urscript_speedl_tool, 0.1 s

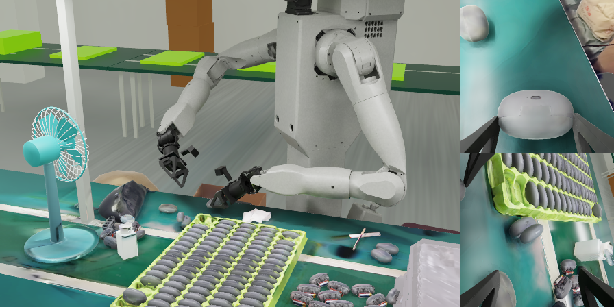R -194 765 1814, 25 51 -83, -41 -72 -56, 72. L -45 847 1808, -67 62 41, 51 -1 86, 65. Camera 890, 0 34 94, 100 0 0

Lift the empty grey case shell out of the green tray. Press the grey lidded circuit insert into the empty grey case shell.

speedl(in_tool([-0.022, -0.018, 0.004, 0.00, -0.29, 0.61]), a=5) # right
rq_move(37) # right
speedl(in_tool([-0.010, -0.023, 0.012, 0.03, -0.03, 0.00]), a=5) # left
rq_move(86) # left
